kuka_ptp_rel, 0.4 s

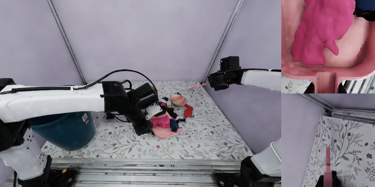R joints -1 95 71 -17 10 71, 473 -433 199, 75 -18 -63, -65 -31 -69, 7. L joints -68 106 92 -53 2 -3, 159 -12 168, 12 -39 -91, -92 -40 5, 25. Camera -92 8 579, 77 2 -64, 2 -100 -1

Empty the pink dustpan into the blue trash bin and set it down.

R: PTP_REL {A1 -0.06, A2 2.42, A3 -1.06, A4 5.52, A5 1.08, A6 1.94}
R: GRIP(0.0)
L: PTP_REL {A1 0.79, A2 -1.33, A3 0.17, A4 -2.57, A5 -0.09, A6 -0.50}
L: GRIP(0.0)
